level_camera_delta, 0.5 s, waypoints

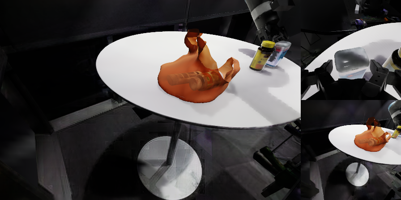R 533 190 596, 28 64 -72, -93 0 -36, 74. Camera 261, 2 62 78, 100 -3 0

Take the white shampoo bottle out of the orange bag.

R458460542505490509501
